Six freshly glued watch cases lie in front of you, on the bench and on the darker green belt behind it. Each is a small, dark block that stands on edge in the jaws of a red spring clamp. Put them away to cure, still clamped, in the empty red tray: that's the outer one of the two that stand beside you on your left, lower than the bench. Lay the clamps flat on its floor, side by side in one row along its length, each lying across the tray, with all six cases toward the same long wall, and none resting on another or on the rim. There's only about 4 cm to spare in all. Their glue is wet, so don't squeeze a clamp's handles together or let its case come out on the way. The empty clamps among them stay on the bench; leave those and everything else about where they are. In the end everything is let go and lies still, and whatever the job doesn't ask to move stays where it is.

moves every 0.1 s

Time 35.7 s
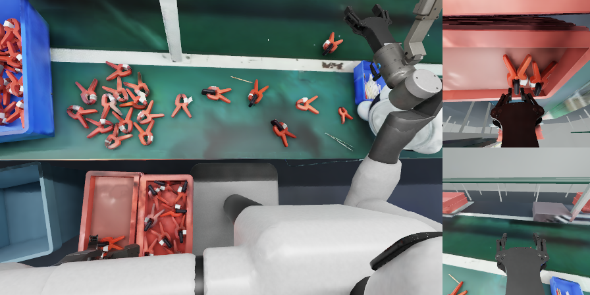C581 R605624358484526595599500516073e618650228 L411719189466594501497500400024e422579208

hold
hold
hold
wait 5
L500488500
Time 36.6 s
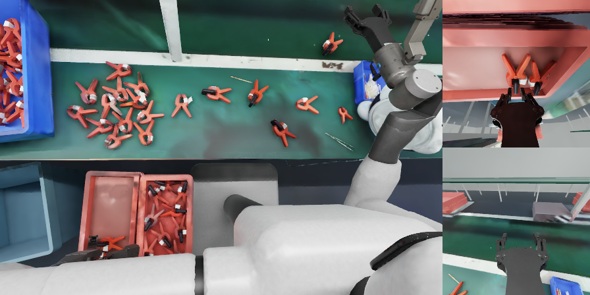C581 R605624358484526595599500516073e618650228 L410719189466594501497500400025e422579207

L500475500
L502473509496500495500
L506477518491501489500
L505479529492502489516
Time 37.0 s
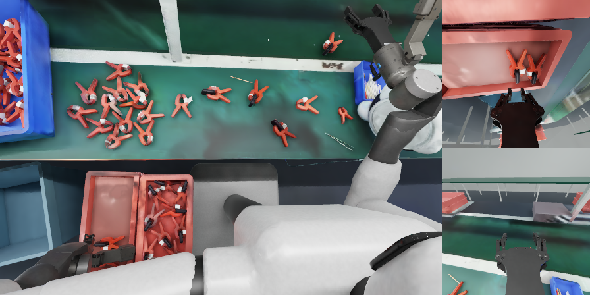C581 R605624358484526595599500516073e618650228 L413708192476597492494490401028e424564202

L506481533493502490516
L509482533495502490509
L509482534496502490500
L509483531496502491500e503489503
